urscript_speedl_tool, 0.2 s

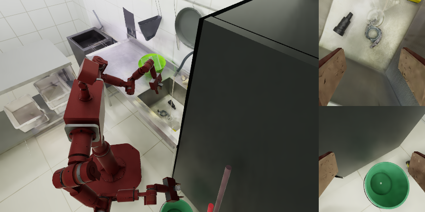R 143 1281 303, 68 72 10, 17 -2 -98, 74. L -7 1054 1065, 22 97 -10, -41 0 -91, 53. Base. Camera 1360, 0 77 64, 100 0 0

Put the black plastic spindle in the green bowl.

speedl(in_tool([0.000, 0.000, 0.000, 0.00, 0.00, 0.00]), a=5) # right
rq_move(0) # right
speedl(in_tool([0.000, 0.000, 0.000, 0.00, 0.00, 0.00]), a=5) # left
rq_move(80) # left
set_base([0.047, -0.012, -0.10])
